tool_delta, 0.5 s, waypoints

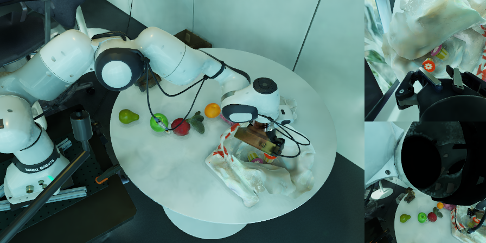R 320 911 619, 23 97 2, -74 16 65, 74. Camera 999, 0 77 64, 100 0 0

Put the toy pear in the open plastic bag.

R579709413493509537514
